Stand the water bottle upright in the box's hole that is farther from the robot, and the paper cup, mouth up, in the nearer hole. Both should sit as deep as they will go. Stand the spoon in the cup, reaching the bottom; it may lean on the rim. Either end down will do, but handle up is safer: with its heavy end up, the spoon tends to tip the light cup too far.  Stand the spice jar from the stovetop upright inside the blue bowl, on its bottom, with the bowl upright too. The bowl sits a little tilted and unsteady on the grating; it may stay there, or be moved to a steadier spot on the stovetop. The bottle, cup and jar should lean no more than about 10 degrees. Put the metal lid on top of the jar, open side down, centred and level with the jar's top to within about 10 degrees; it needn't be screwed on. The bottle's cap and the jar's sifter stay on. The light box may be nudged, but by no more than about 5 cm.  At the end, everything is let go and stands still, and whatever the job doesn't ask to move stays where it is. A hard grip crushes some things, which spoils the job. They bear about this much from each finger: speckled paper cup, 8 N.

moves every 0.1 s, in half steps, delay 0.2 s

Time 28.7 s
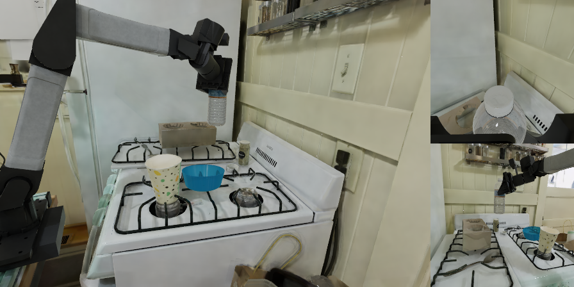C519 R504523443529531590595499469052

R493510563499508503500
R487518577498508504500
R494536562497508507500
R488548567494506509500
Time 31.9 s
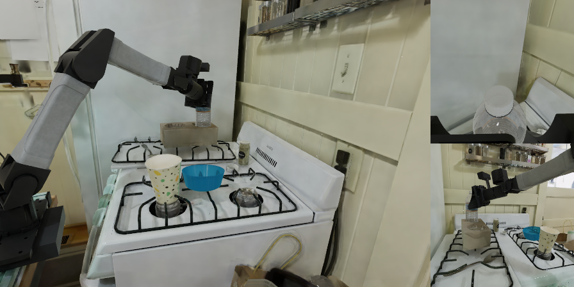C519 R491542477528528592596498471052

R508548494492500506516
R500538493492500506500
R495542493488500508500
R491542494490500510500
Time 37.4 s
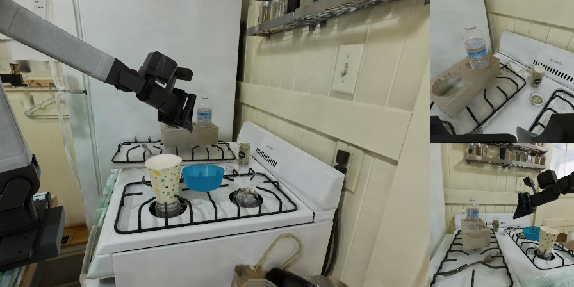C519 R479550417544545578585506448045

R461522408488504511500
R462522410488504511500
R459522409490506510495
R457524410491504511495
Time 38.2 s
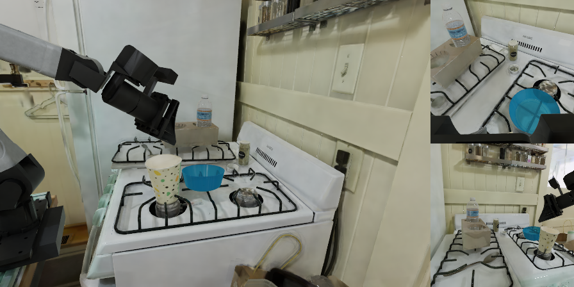C519 R473551388551552569577507437036

R464518430491502508500
R467516442493500507500
R473514453495500506500
R475512461496500505500
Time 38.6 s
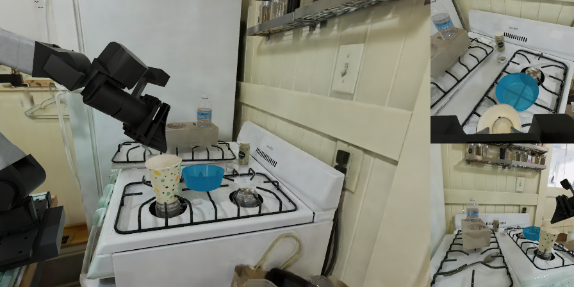C519 R471552375554555563572507431032

R480506470
R482504481497496502500
R485502486498498501495
R489498488498500501495
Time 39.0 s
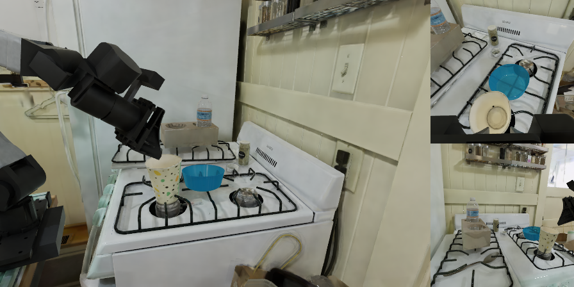C519 R469553368555557560570508429032

R494496485
R496496483499502498500
R497494482498502497500
R497492485
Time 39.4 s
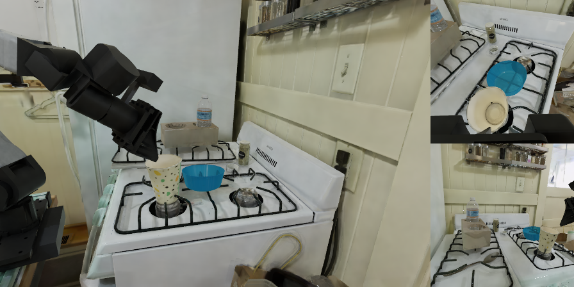C519 R469554365556558559568508427026

R496492491
R495492496
R494492499
R496492501
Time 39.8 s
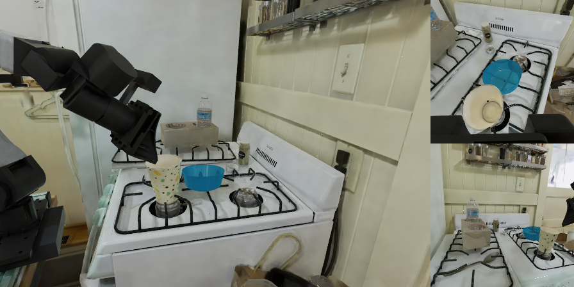C519 R469554364557558558567508426026

R496492501
R497492499
R499492498
R502492499
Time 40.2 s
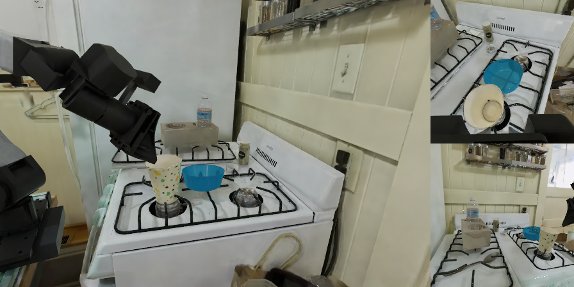C519 R469554364557558558568507427026

R503494501
R503496501
hold
hold
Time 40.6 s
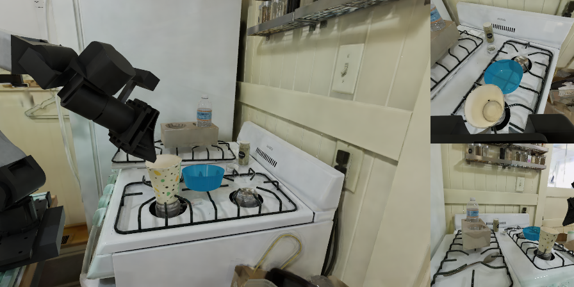C519 R468553364557558559568507427026

R515500504502504499500
R527502508502508499500
R545506520503508498500
R562510530505508497500
R563522534503508498500
R559528532503508498500
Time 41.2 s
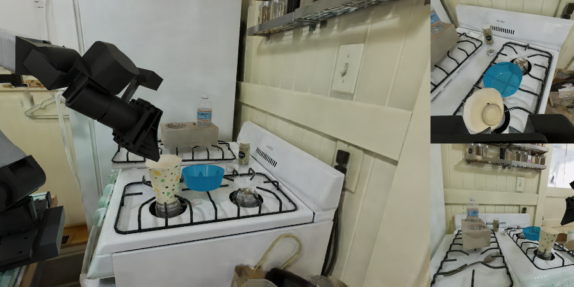C519 R472554366557557559568508427026

R546526524502508499500
R536532517502506499500
R524538510
R517538507
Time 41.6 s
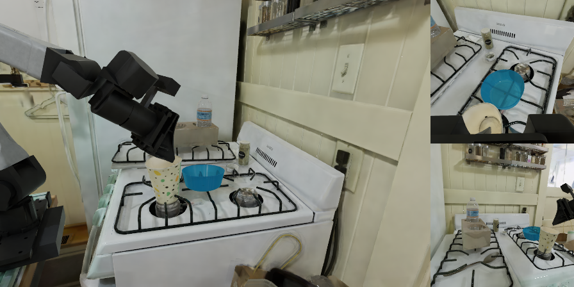C519 R479556371557556560568508427026

R509542506
R506540505499504503500
R506540505
R503538505
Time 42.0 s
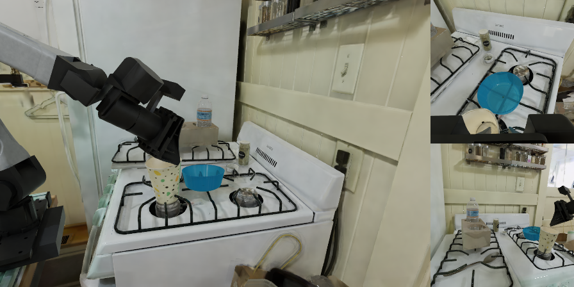C519 R480558372558555560568507427026

R501538504
R498540504500502507500
R495540503498502508500
R495536503498502508500
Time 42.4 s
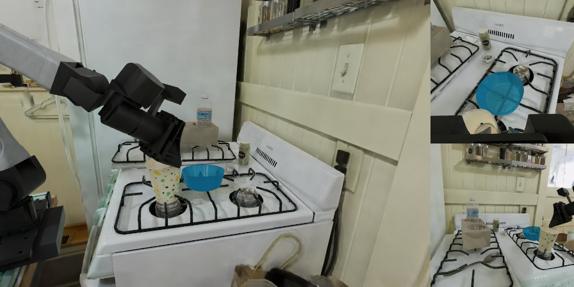C519 R481560373559554560568507427026

R494532502500502507500
R494528502499502506500
R494528502499502506500
R494528502499502506500
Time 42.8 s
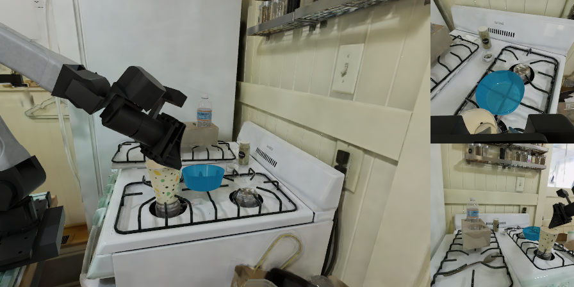C519 R481561373558555560568507427026

R494528502499502506500
R496524501499502506500
R500514500
R502504499
hold
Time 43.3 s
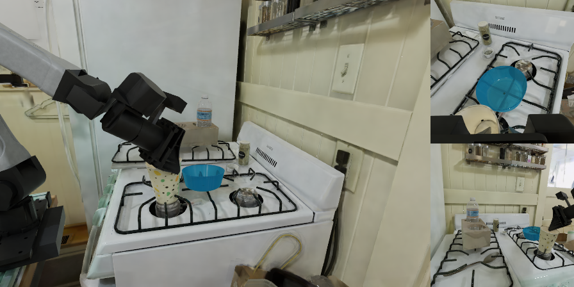C519 R480565373557557560568509427026

hold
hold
hold
R500500500501500502480
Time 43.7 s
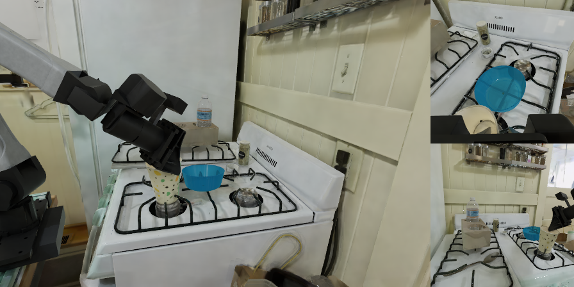C519 R480565373557556559567509427026

R500500500501500502480
R498500501500500500491
hold
hold
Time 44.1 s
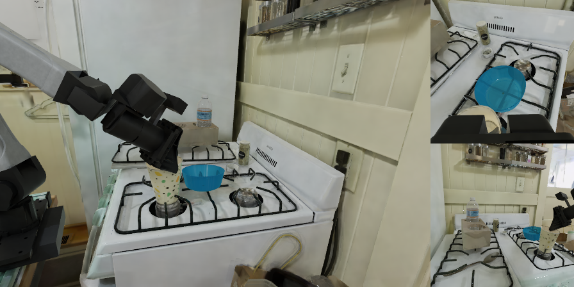C519 R480565373557556559567509426003

hold
R494488499499500503500
R490474500499500506500
R486448497499502506500
R486422497499502506500
R495396506499506503500
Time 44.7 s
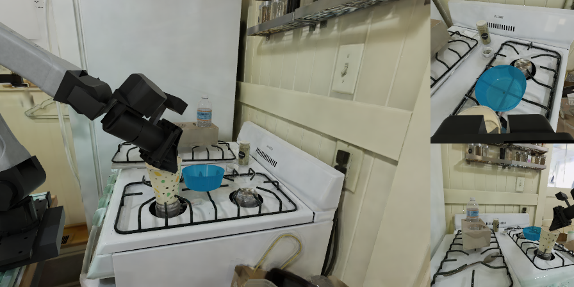C519 R479564373556558559567511426003

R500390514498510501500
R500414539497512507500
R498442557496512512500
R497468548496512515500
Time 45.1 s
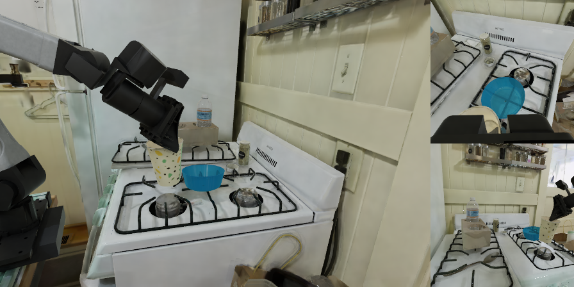C519 R481548376558557558566508425003

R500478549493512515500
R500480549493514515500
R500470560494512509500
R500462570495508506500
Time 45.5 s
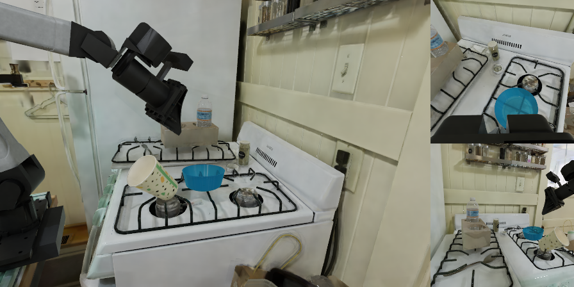C519 R481544386556560557565510425003

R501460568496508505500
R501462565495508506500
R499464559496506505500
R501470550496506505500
